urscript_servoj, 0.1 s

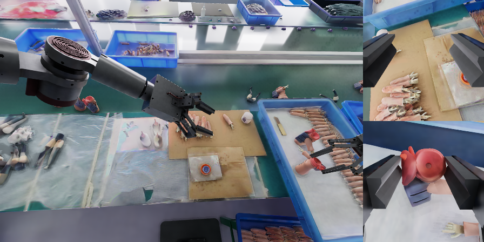R joints 16 29 -51 -81 -16 -54 72, 323 -380 89, -12 66 -74, 98 18 0, 43. L joints -23 59 53 -86 -23 -33 -57, 426 5 199, -4 -80 -60, -96 20 -19, 57. Camera 205 115 563, 53 -6 -85, -5 -100 4
servoj([0.2800, 0.5111, -0.8976, -1.4224, -0.2870, -0.9437, 1.2559]) # right
rq_move(122) # right
servoj([-0.3951, 1.0360, 0.9217, -1.5091, -0.4029, -0.5743, -0.9957]) # left
rq_move(80) # left

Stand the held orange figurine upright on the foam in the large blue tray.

servoj([0.2151, 0.5213, -0.8715, -1.3986, -0.2739, -0.9324, 1.2254]) # right
rq_move(255) # right
servoj([-0.3956, 1.0332, 0.9222, -1.5093, -0.4040, -0.5698, -0.9968]) # left
rq_move(75) # left
